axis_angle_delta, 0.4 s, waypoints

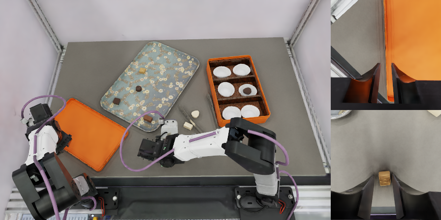R 163 27 18, 56 0 -83, 1 -100 1, 36. L 186 431 54, 21 35 -91, 84 -55 -1, 23. Camera -166 6 951, 49 3 -87, 0 -100 -4

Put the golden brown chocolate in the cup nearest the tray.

right position: -0.1 -0.3 -0.1; rotation: -0.83 0.56 -0.04 0.5; gripper: 1.5
left position: 0.0 0.0 0.0; rotation: 0.53 0.81 0.25 0.1; gripper: 2.2
